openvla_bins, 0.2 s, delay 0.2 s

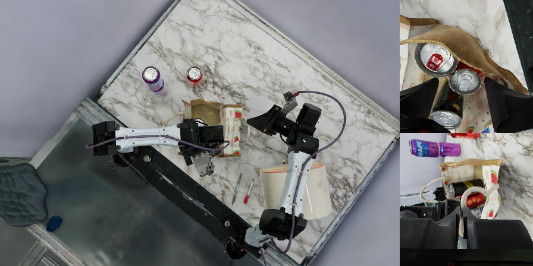R 186 -45 1001, -69 -47 54, 55 13 82, 8. L -7 44 1082, 15 38 91, -92 40 -1, 80. Camera 1204, 0 -8 -100

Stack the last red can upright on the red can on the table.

128 128 128 128 128 128 0 128 128 129 128 128 128 141
